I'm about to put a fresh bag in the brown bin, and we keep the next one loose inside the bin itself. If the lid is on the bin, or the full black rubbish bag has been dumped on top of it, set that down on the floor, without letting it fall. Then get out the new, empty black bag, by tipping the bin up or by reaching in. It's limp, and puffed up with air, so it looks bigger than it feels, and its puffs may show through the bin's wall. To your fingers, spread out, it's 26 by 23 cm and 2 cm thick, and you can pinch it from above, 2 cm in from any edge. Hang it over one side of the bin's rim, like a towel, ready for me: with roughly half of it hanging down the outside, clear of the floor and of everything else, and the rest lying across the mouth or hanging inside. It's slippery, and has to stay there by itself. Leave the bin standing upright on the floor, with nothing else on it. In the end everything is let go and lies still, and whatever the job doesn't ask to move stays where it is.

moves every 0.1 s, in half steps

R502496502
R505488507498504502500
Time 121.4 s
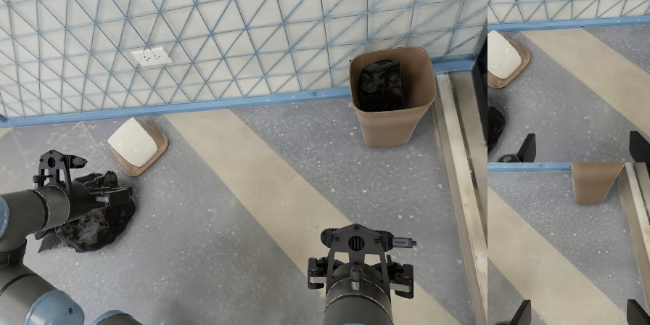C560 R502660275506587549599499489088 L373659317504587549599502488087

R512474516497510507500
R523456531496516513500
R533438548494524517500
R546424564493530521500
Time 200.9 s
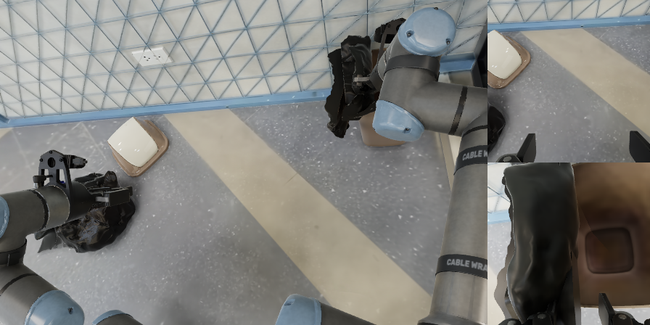C560 R522688374484593532597522486042 L373659317504587549599502488087

hold
hold
hold
R512498498499502496500
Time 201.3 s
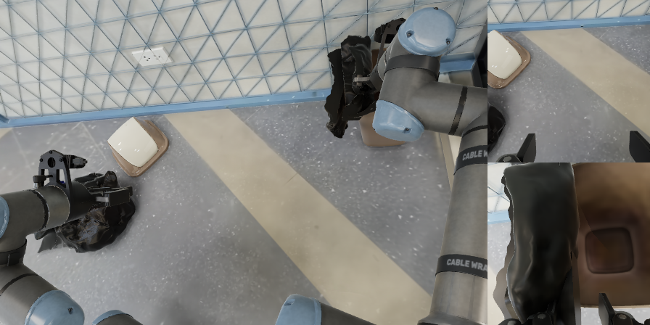C560 R522688374484593532597522486042 L373659317504587549599502488087

R524498497499502492500
R534498495498504488500
R542498496498504486500
R546496495498504484500
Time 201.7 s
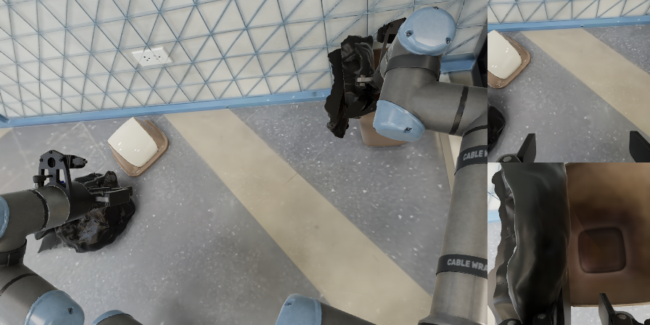C560 R525688373488594532597518485042 L373659317504587549599502488087

R548496495498506484500
R549486493497506482500
R549476491497506482500
R540448486497506482500
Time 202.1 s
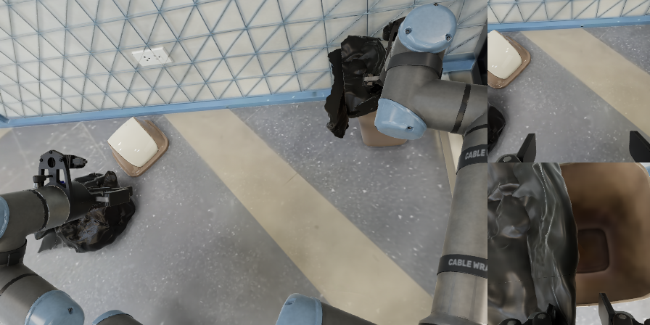C560 R531687373495595531598511483042 L373659317504587549599502488087

R532422481496506484500
R511398466498506486500
R495382454500504488500
R477372439503504490500
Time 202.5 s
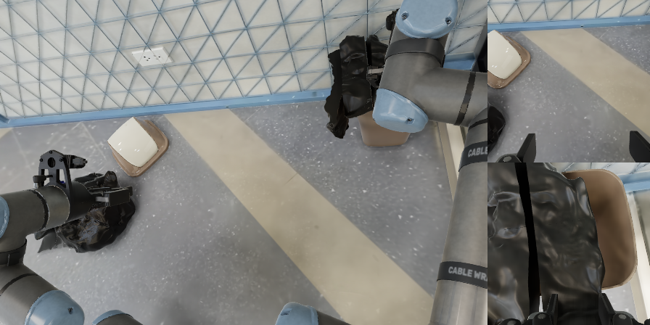C560 R533676369501595530598505481042 L373659317504587549599502488087

R465366428504502489500
R456362421507502491500
R451362416509502491500
R462394435507502493500
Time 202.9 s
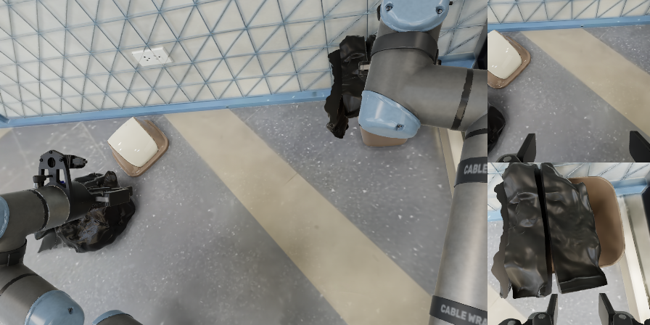C560 R528660360505595532598501480042 L373659317504587549599502488087

R473426453505502495500
R484458474
R492478487
R495488493
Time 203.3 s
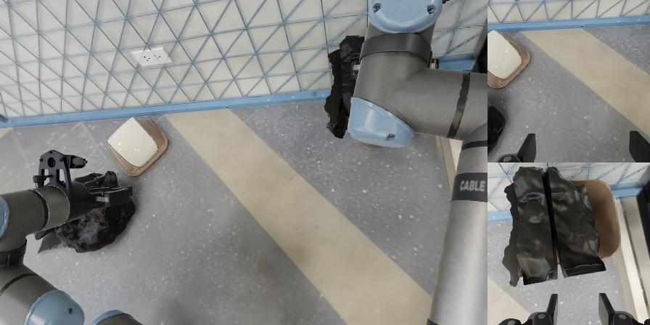C560 R526654356507594533598500480042 L373659317504587549599502488087

R497494496
R500496498
hold
hold
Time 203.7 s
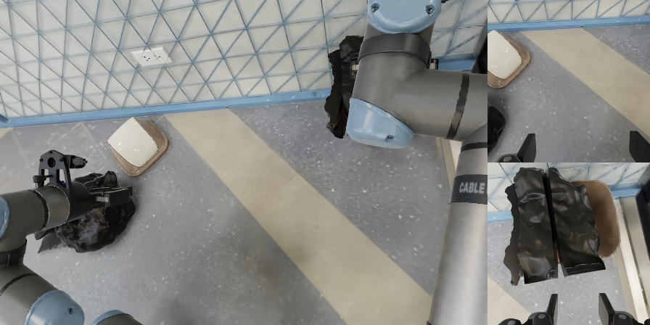C560 R526653356507594534598500479042 L373659317504587549599502488087

hold
hold
hold
hold
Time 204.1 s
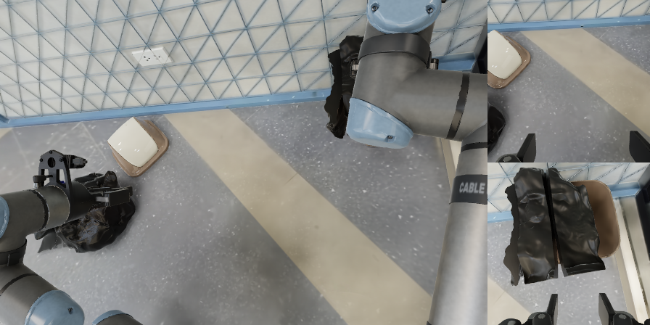C560 R526653356507594534598500479042 L373659317504587549599502488087

hold
hold
hold
hold
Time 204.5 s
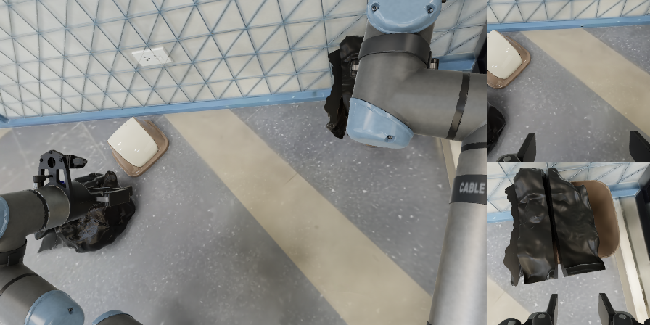C560 R526653356507594534598500479042 L373659317504587549599502488087

hold
hold
hold
hold
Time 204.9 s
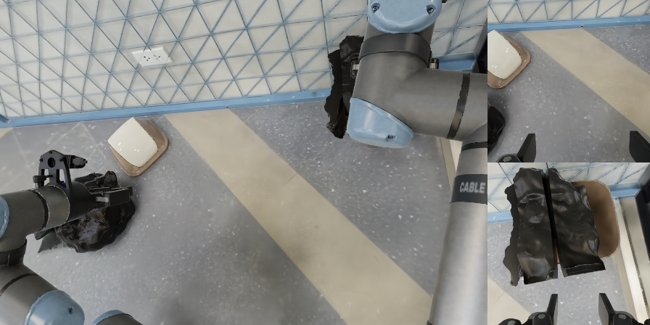C560 R526653356507594534598500479042 L373659317504587549599502488087

hold
hold
hold
hold
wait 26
done
